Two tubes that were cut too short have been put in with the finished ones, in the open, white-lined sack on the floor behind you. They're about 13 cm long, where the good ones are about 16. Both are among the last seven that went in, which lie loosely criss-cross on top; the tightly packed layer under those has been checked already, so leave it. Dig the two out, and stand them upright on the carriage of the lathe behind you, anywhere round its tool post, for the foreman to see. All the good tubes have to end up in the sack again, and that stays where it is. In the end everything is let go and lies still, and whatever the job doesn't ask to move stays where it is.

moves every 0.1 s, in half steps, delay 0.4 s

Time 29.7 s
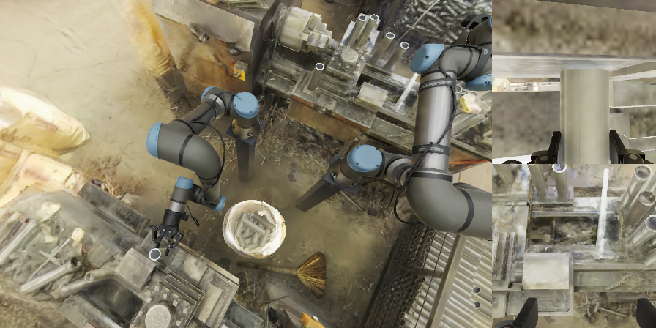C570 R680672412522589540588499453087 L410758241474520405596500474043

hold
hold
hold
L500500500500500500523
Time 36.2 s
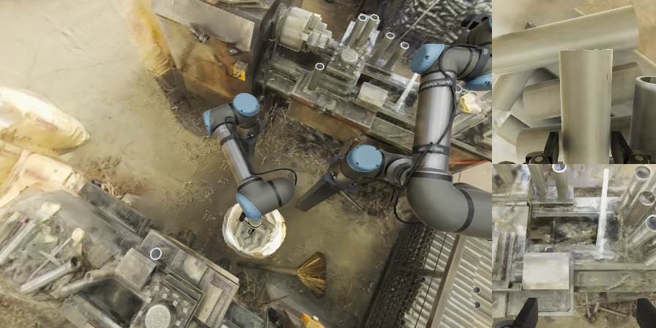C570 R680672412522589540588499453087 L513884279500599488551510585050

L499500503498498501460
L500500500498498501460
L498500501501500502460
L499502503501500502460
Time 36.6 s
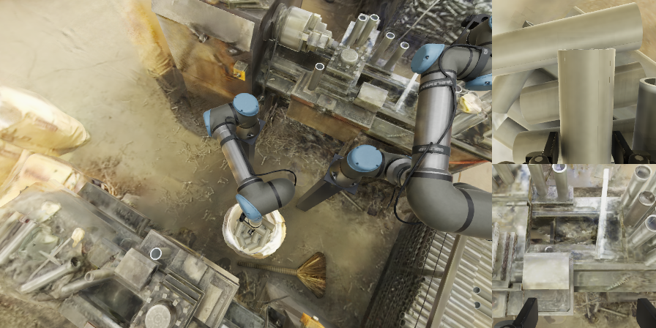C570 R680672412522589540588499453087 L513885279500599488551510586050

L499502503500500500460
L498500501500500500460
hold
hold
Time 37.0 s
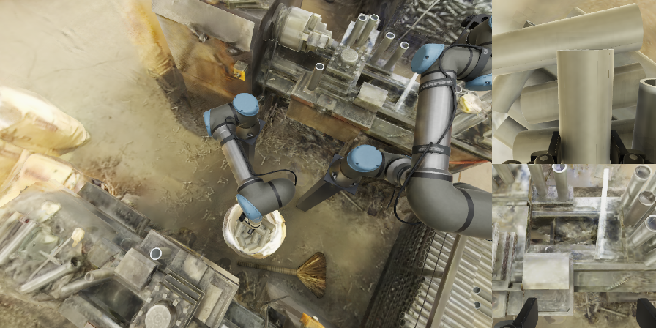C570 R680672412522589540588499453087 L513885279499599488550511586044

hold
hold
L503494496
L504486491
